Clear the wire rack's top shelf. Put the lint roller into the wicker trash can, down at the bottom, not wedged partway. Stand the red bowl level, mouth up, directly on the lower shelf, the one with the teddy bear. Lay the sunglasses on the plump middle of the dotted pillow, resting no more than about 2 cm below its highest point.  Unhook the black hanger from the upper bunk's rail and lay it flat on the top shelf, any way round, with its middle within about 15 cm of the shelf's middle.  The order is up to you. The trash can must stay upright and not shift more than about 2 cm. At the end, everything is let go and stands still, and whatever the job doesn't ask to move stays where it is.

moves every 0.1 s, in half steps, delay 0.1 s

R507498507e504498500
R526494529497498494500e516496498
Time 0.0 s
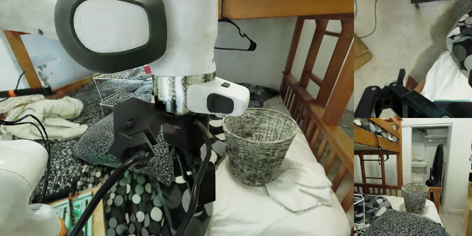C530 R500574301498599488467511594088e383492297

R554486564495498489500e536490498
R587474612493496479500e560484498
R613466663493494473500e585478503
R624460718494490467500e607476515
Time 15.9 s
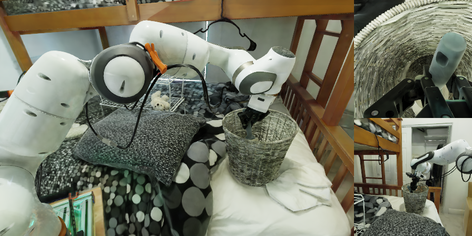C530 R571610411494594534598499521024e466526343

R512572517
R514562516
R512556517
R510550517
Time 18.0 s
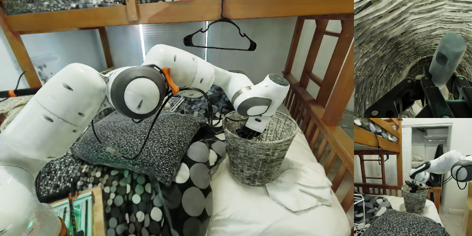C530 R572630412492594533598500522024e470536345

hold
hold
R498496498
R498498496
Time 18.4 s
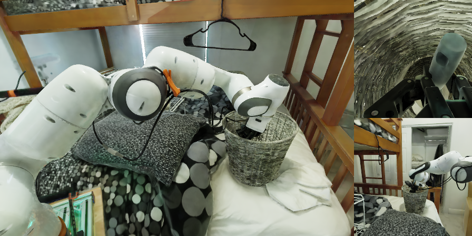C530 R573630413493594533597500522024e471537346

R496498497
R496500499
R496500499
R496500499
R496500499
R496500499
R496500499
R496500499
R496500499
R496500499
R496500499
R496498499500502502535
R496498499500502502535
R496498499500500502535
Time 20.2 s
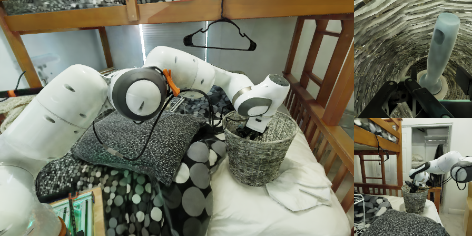C530 R573630413493594534598500521060e471537345

hold
hold
hold
hold
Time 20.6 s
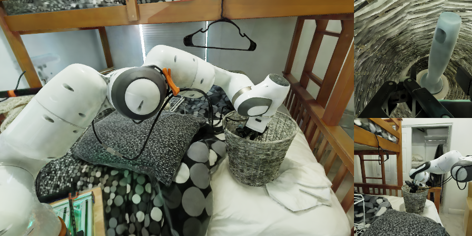C530 R573630412492594534598500521060e471536345

hold
hold
hold
R504454500
R504408498
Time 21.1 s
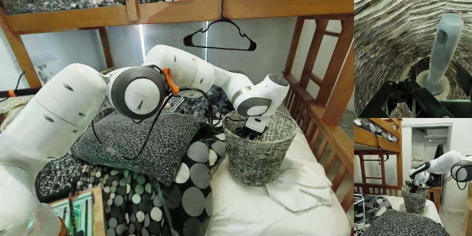C530 R572630413492594534598500521060e470536345

R505366489
R503344477
R505340463
R506348453492498501500
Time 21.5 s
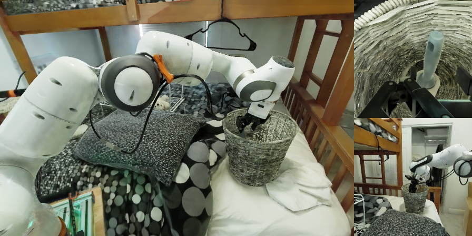C530 R572612413493593536598499522060e468529343

R489374443487488494500
R472396437480478488500
R448436440477468481500
R430466440475460479500
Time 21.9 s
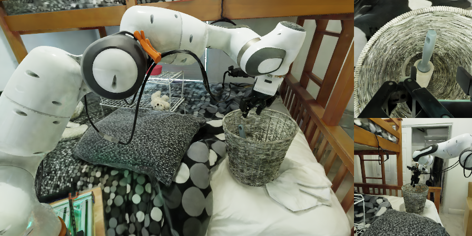C530 R571590406495594532596496527060e463520339

R418486442473456475500
R418494442474456473500
R418496440476454471500
R418492438476454471500
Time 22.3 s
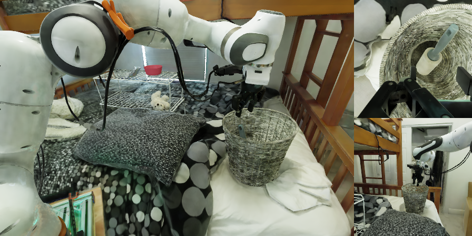C530 R560587400499598520588491547060e452508336

R420488438476454471500
R420486438478454470500
R422484441478454470500
R424482441480452470500
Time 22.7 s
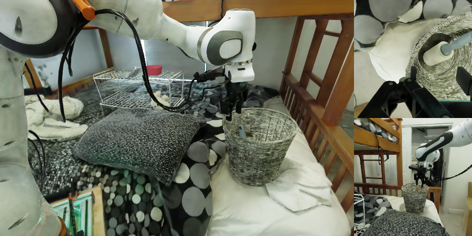C530 R548585393509599509574488566060e439498329

R426480443480452470500
R429480444480452470500
R429478448480452470500
R430476452480452470500
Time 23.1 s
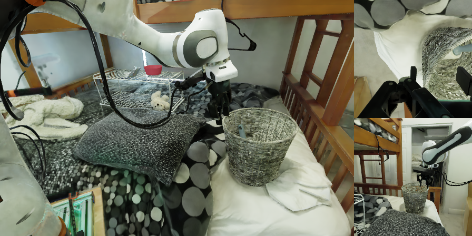C530 R536584385520598501556488582060e427491319

R430474454482452470500
R432472454482452470500
R438472457484454470500
R447472462485458474500
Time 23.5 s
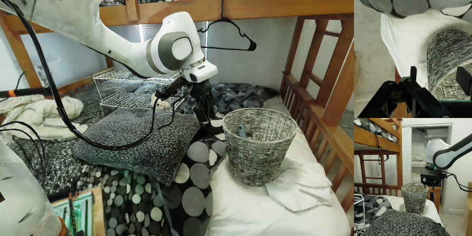C530 R525583379532595496535492593060e416488307

R458472469487464477500
R479474480492474483500
R490474485494478483500
R499476488494480485500
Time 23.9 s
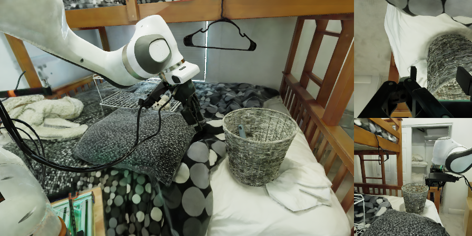C530 R515581374540592496520496598060e407488297

R503478490494482485500
R505476491494484487500
R507476491494484487500
R509474491494486487500
